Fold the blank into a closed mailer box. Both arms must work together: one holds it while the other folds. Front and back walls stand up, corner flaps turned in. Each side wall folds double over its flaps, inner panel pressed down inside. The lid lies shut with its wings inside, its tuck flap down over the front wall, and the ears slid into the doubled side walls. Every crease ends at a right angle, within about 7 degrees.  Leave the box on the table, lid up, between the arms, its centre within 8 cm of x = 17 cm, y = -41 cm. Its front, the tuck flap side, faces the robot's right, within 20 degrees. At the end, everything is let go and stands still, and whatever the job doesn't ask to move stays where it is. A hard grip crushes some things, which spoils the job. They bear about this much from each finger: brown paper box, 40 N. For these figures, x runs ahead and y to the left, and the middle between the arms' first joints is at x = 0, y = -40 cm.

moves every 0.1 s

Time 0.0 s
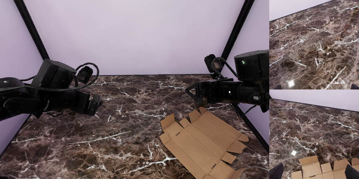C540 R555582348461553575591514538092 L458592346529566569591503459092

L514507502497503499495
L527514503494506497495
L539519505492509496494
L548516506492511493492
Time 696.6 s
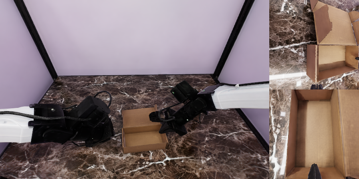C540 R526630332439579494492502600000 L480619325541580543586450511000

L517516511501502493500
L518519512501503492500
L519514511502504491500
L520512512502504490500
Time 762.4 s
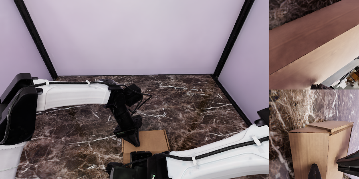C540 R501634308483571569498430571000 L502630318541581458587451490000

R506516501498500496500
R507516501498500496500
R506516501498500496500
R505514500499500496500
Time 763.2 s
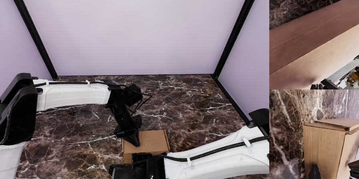C540 R503639309486572567495431573000 L502630318541581458587451490000

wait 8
L499496504
L498491509
L497489524
L498487538
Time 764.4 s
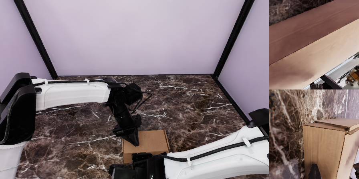C540 R503639309486572567495431573000 L502627319541581458587451490000

L498491547
L492505548
L489513542498502502500
L491514533498503501500
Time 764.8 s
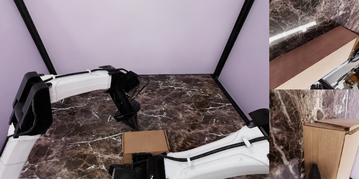C540 R503639309486572567495431573000 L501625335542581460586451491000

L492520521498503501500
L494523511
L497522505
L499523501
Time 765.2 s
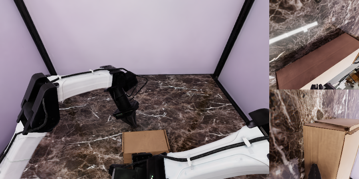C540 R503639309486572567495431573000 L499628338541581459587451490000

L499525498
L500524499
L502516500
L503513501
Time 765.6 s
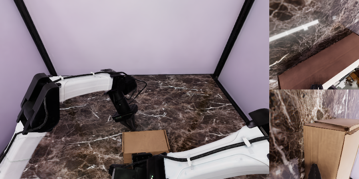C540 R503639309486572567495431573000 L498632336541580457587451491000

R500500501 L503512501
R500501503 L503512501
R500501504 L502513501
R500502506 L502512501
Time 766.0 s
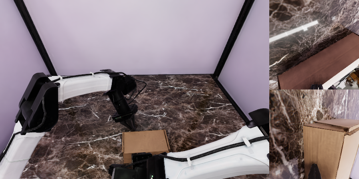C540 R502639309486572567495431573000 L498632336541580457587451491000

R500503507 L502512501
R500504507 L502512501
R501504506 L502512502
R501504505 L502512502
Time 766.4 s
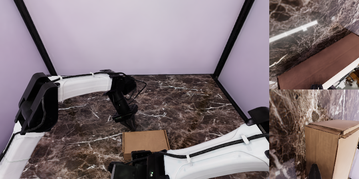C540 R502638311485572568496431572000 L499632336542580458586450491000

R502505503 L501512502
R502505502 L501511501
R502505501 L500508499
R503505501 L500503499
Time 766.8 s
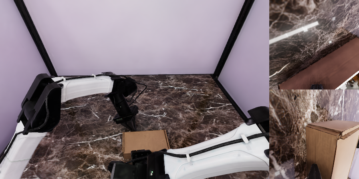C540 R502638311485572568496431572000 L499635337541581458587451491000

R503505501
R503505501 L499497499
R503505501 L500497498
R503505501 L500497499
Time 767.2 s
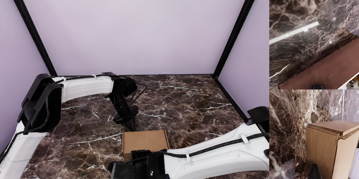C540 R502639311485572568496431572000 L499636337541581458587451490000

R503504501 L500497499
R503503501 L500498499
R502503501 L500497499
R502502501 L500497500
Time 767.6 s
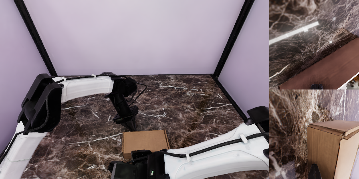C540 R502639311485572567496431573000 L499636337541581458587451490000

R502502501 L500498499
R502502501 L500498500
R502502500 L500498499
R502501501 L500498499
R501501500 L500498500
L500498500
L500498500
L500498499
L500498499
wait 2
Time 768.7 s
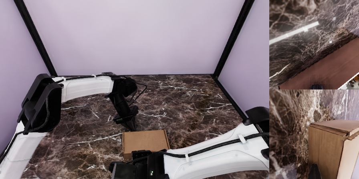C540 R502640311485573567495432573000 L499636337541581458587451490000

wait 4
R499498501
R499498501
R499498502
R499498503
R499498504
R499498503
R499498503
R499498502
R499498501
R499498499
R499497498
R499497497
R499497495
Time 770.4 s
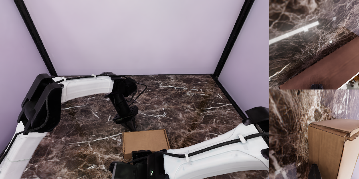C540 R503640311486573567495432573000 L499636337541581458587451490000

R499497494
R499496492
R498496492
R498495494
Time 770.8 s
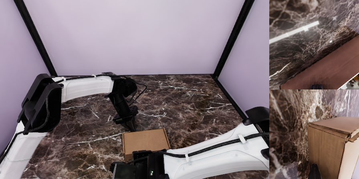C540 R504640311487573567494432573000 L499635337541581458587451490000

R497495494 L502499501
R497495494 L502499501
R496495494 L501499502
R496495494 L501499502
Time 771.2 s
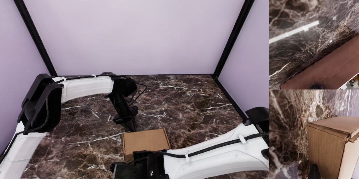C540 R504640311488573567494432573000 L499635336541581457587451490000

R496495495 L501499502
R496496496 L501499503
R496496497 L501500503
R496497498 L500500503
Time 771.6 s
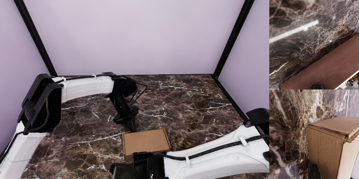C540 R503640310487572568495431572000 L499635336541580457587451490000

R497497499 L500500503
R498498499 L500501503
L500501502
L499501502
L499502502
L499503503
R501498496 L499504504
R503497492 L499504506
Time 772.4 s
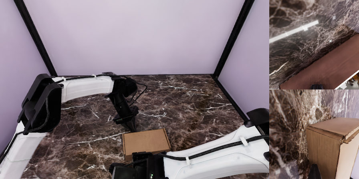C540 R503639309486572568495431572000 L499635336541580457586451490000

R519497492499504502500 L496505506
R534496493498509503500 L494506506
R536496497498510503500 L492507504
R541499502499510502500 L490508504
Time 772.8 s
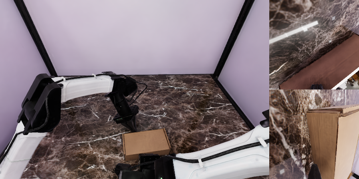C540 R509637307487573568502432573000 L499634337542580458586450490000

R539502504499508502500 L489508503
R542506505499507501500 L489508501
R535504506500506502500 L489508499
R525502506500505503500 L489507499
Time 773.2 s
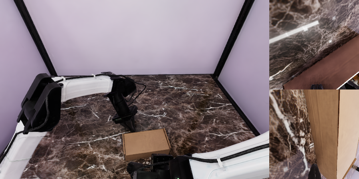C540 R519637307490573568506433574000 L498636337541580457587451491000

R521503508500505503500 L491504500
R518504509500505502500 L492503501
R517505508500505502500 L493503501
R515505507500505502500 L493504500
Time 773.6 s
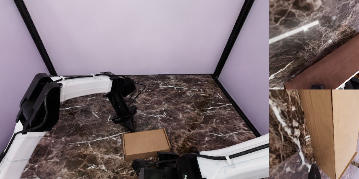C540 R523637308490573568510433574000 L497635337541580457586451490000

R515505506500505502500 L493505500
R516505507500505502500 L493505499
R513504506500504501500 L494504500
R511504507 L497502501
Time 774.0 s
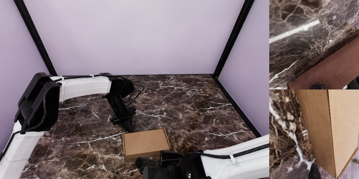C540 R526637309491573568513433573000 L496636336541580457587451491000

R508504506
R508505506
R508505505
R508505504
